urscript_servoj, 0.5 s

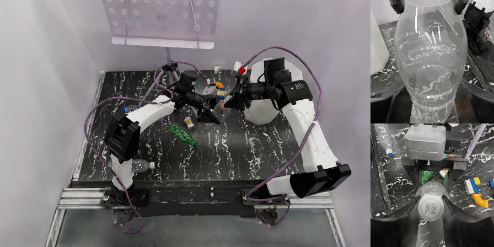R joints 13 79 93 -58 -51 -36, 276 -116 344, 26 85 -45, 95 -30 -1, 30. L joints -39 110 89 -11 72 28, 277 -104 239, -37 -91 -16, -93 37 3, 53. Camera -182 25 950, 51 2 -86, 0 -100 -2
servoj([0.2300, 1.3730, 1.6213, -1.0209, -0.8877, -0.6217]) # right
rq_move(172) # right
servoj([-0.6816, 1.9214, 1.5601, -0.1839, 1.2560, 0.4917]) # left
rq_move(110) # left

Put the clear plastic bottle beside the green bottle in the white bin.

servoj([0.2311, 1.3711, 1.6175, -1.0175, -0.8978, -0.6215]) # right
rq_move(255) # right
servoj([-0.6815, 1.9213, 1.5592, -0.1900, 1.2508, 0.4904]) # left
rq_move(1) # left
